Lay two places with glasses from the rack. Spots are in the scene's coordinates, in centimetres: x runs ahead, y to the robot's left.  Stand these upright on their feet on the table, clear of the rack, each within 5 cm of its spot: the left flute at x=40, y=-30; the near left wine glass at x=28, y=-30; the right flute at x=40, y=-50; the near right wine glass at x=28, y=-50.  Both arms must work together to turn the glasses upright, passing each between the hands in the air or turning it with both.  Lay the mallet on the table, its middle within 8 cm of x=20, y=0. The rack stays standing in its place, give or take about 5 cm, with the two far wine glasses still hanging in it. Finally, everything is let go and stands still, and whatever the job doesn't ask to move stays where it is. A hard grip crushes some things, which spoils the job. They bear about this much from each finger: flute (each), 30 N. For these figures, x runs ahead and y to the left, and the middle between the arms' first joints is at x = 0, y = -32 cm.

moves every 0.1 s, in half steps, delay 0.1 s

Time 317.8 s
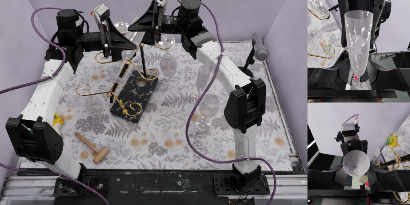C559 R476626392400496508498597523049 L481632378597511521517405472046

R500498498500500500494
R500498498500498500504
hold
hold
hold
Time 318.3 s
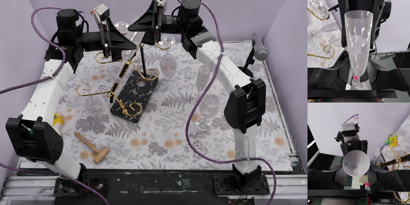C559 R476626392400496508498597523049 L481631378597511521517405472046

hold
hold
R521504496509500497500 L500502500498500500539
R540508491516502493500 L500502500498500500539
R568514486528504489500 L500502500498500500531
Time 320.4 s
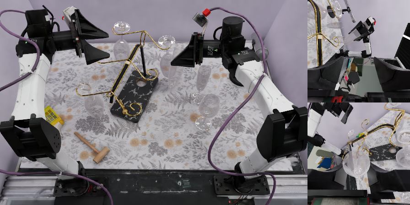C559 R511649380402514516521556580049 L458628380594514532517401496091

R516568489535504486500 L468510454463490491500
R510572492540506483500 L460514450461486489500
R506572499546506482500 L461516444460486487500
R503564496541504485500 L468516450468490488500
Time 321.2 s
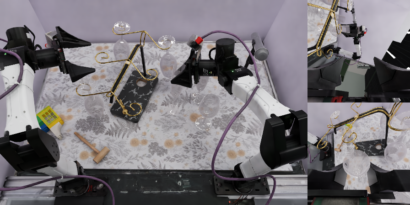C559 R512670379406524523529527592049 L446632370589519542506405529091

R480574509544494479500 L471522448467484480500
R484564507535496484500 L478518453473488481500
R473564516524498488500 L473522455471484479500
R467554525514500492500 L475526455472482477500
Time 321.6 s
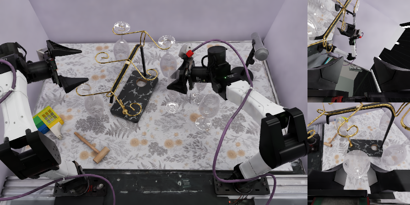C559 R508679379407527524527507596049 L439636365585520548496411545091

R456542533511502496500 L470540454464478471500
R449538534507502497500 L467542456463476469500
R446520539508502499500 L470546460463476467500
R446504543510504502500 L474552465463476467500
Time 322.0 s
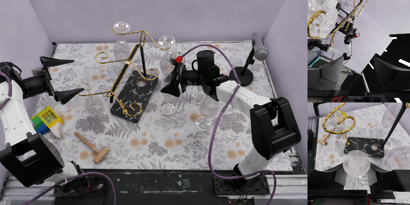C559 R502687382408530523526506596049 L434643360581521555482420557091

R463494534509504504500 L473556471464476465500
R480494521506504503500 L472558477463478467500
R496492509504504503500 L468566484462478465500
R499490508 L465574490459480466500
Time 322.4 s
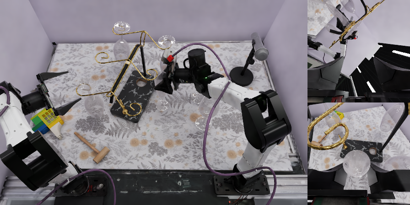C559 R496688386408530524526502597049 L428654356575521563461437567091

R499492506 L475560494468486472500
R499492506 L475566502464492473500
R499492504 L477574506462494473500
R500494502 L481568505464496475500
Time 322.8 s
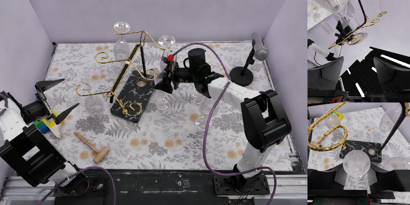C559 R496687387408529525527501596049 L423662357574521565450451572091

L486576508460500473500
L494572511462506473500
L498562510468506476500
L510556512466510474500
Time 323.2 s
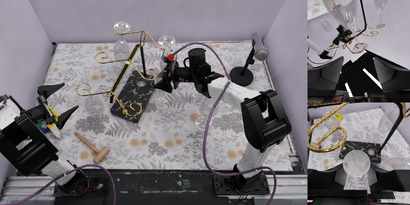C559 R496687388408528526527501596049 L420671359575522562446467577091

L525544510470514476500
L532540512470516476500
L532536512470516476500
L529528509475514481500
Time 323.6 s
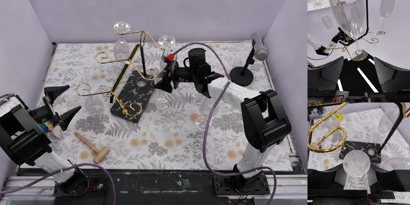C559 R496687388408528526527501596049 L422678362581521554448483584091

L526520505476512484500
L524514504480510484500
L522512504482508487500
L521512506482508485500
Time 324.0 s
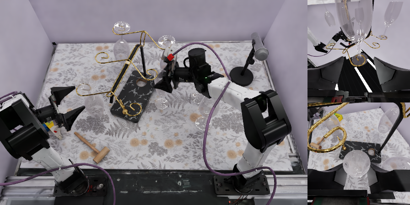C559 R496687388408528526527501596049 L425680363585520549452491587091

L519510505482508485500
L515506505484506487500
L509502504488504490500
L508494501491502492500
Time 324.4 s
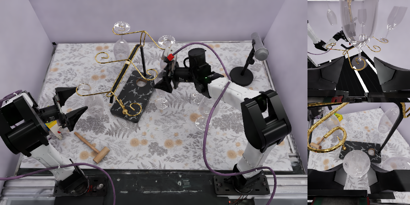C559 R496687388408528526527501596049 L427682364587519545455496589091

L506494501491502492500
L506496499491502492500
L506496499491502492500
L506496499491500492500
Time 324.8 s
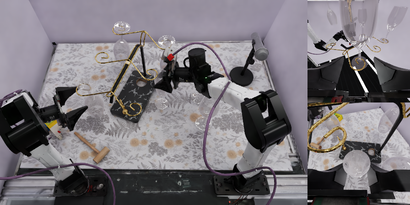C559 R496687388408528526527501596049 L427682364587519545455497589091

L504494499493500493500
L502494500495500495500
L500496500
hold
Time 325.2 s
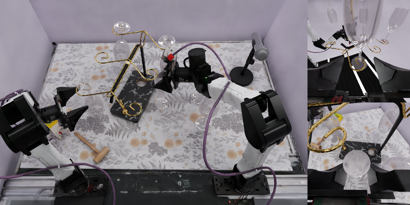C559 R496687388408528526527501596049 L428682364588518544455501590091

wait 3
R500506500
R500508500
R498516500
R498522500
R496530501
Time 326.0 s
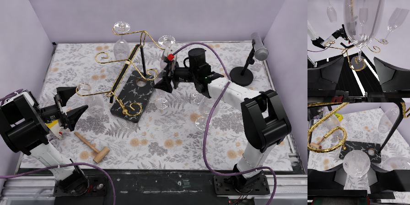C559 R496687388408528526527501596049 L428681364588518544455502589091

R496536501
R496534501
R495532503
R495532503496500499523
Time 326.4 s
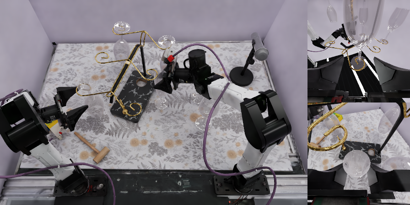C559 R496687387407527526527500596049 L428681364588518544455502589091

R497532504496500499523
R498532502494500497519
R498534502494500497500
R498534500492500497500
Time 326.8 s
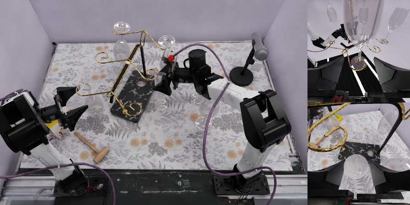C559 R495687388407527526527499596071 L428681364588518544455502589091

R498528498494500497500
R500514498
hold
R500492502
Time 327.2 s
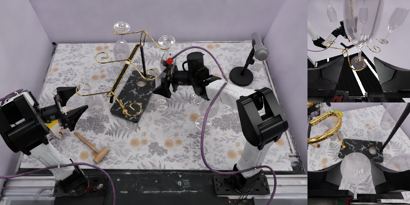C559 R495692387408529525527502596071 L428681364588518544455502589091

R523474496
R544456490
R566436483
R578420475
R575404467499500504500
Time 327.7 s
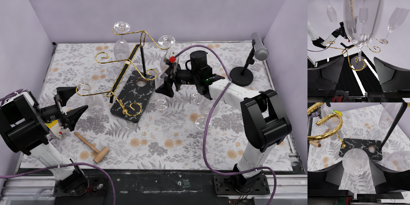C559 R500688387408529527529503596071 L428681364588518544455502589091

R563404454495498505500
R544396437482498511500
R534382425473498516500
R518380422464494522500
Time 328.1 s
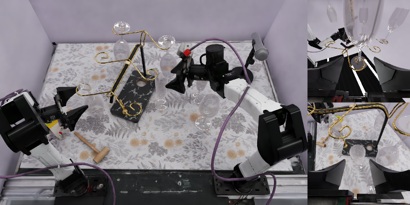C559 R509674381408527529531506595071 L428681364588518544455502589091

R508382422457490527500
R502396421450488530500
R500408421444486529500
R498410418443486526500
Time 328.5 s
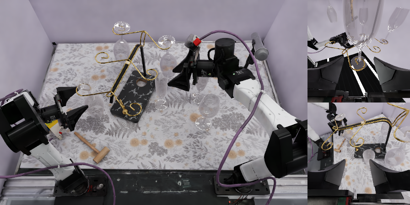C559 R509661372405521522527527592071 L428681364588518544455502589091

R498400418444486527500
R498396418447484525500
R497398416447484525500
R497396416447482523520
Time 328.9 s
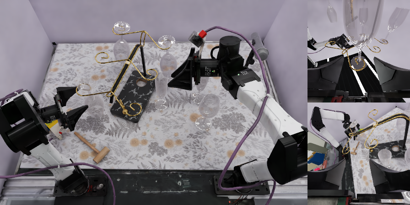C559 R508651363402514513519553583071 L428682364588518544455502589091

R498396418448482521520
R499394416448482519515
R497392416450480518500
R500412433465484514500
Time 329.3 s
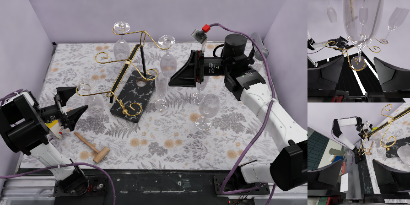C559 R507641354400508505509575566091 L428682364588518544455502589091

R502434454480488509500
R505456470491492506500
R503466480497494504500
R505470483501494504500
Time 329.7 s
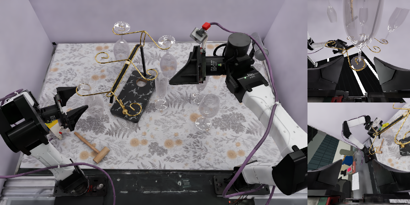C559 R507636350400505501505581558091 L428682364588518544455502589091

R505472485504496503500
R504474487506496503500
R504480491506498501500
R503490492
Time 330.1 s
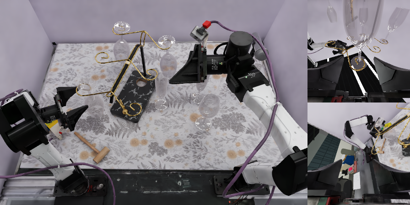C559 R508632348400503499502580559091 L428682364588518544455502589091

hold
R500508502
R499510504
R499508504
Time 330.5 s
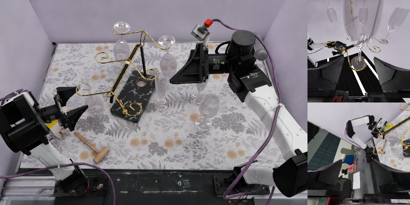C559 R508631348400503499502580560091 L428681364588518544455501589091

R499506506
R499506506
R499504506
R499504506
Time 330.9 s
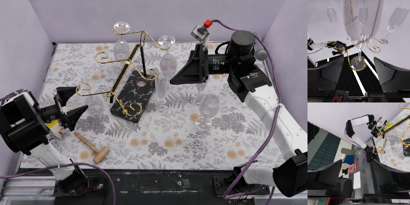C559 R508632347400504499502580559091 L428681364588518544455501589091

R499502504
R499502504
R499502504 L508500503500500502460
R499502504 L515498509499502504460
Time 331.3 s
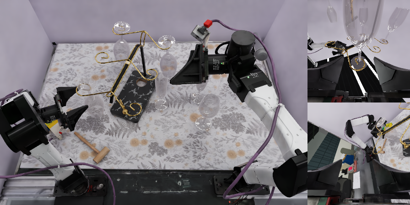C559 R508632348400504499502580560091 L428682364588518544455501589082

L526498515501504506460
L536494516501506506485
L534490514503504507489
L523490510
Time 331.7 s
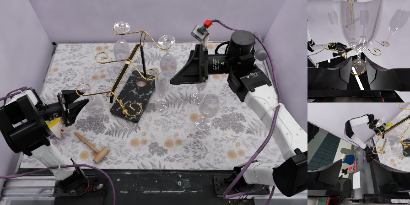C559 R508632348400504499502580559091 L431682366589521541458500591040

L519494507500500502500
L519496505
L524496504500502502500
L524494504
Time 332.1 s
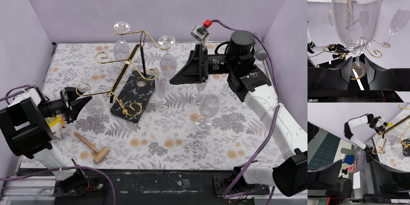C559 R508632348400504499502580559091 L433682369589523541459499591039

L524492504
L520494502
L514496498500500500487
L511494498500500500487
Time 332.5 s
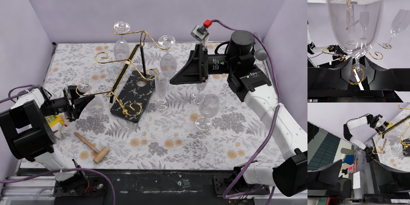C559 R508632348400504499502580559091 L436682370589524540459499591036

L507496495500500500490
L507496493
L509496494
L507496493
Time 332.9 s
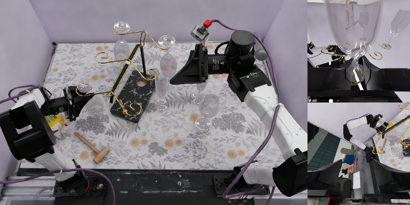C559 R508632348400504499502580559091 L436682370588524540459499591026

L507498493502502500491
L503498496502500500491
L500502498500500500494
hold
